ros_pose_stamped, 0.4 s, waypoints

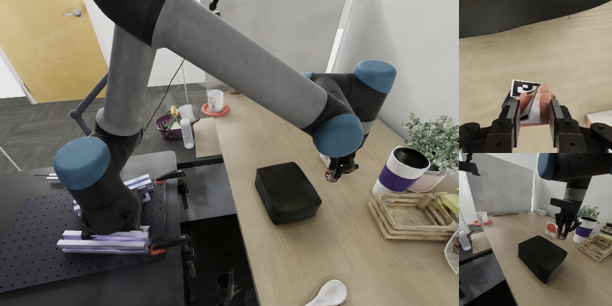R 650 -66 103, 5 3 -100, 18 98 4, 23. Camera 253 -451 577, 16 73 -67, 98 -22 0
pose: {position: {x: 0.6501, y: -0.0660, z: 0.1027}, orientation: {x: 0.091, y: 0.995, z: 0.017, w: 0.022}}
gripper: {position: 0.0234}

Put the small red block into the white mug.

pose: {position: {x: 0.6264, y: 0.1456, z: 0.1229}, orientation: {x: -0.183, y: 0.982, z: 0.035, w: 0.041}}
gripper: {position: 0.0000}
